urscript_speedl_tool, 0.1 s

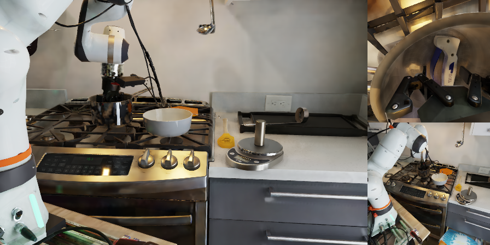R -295 347 1164, -11 99 -6, -40 -10 -91, 76. Camera 414, 0 30 95, 100 1 0

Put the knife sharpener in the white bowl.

speedl(in_tool([0.000, 0.000, 0.000, 0.00, 0.00, 0.00]), a=5)
rq_move(151)
